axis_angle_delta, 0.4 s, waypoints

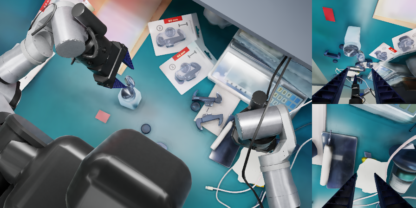R 361 -225 48, 4 -12 -99, 27 -95 12, 42. L 314 188 177, 10 -40 -91, 98 21 2, 56. Camera 87 -59 1286, 18 12 -98, 55 -84 0

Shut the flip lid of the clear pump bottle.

right position: 0.0 0.0 0.0; rotation: 0.74 0.67 0.06 0.1; gripper: 4.2
left position: -2.1 -0.4 -2.1; rotation: -0.27 0.82 0.51 0.7; gripper: 5.6
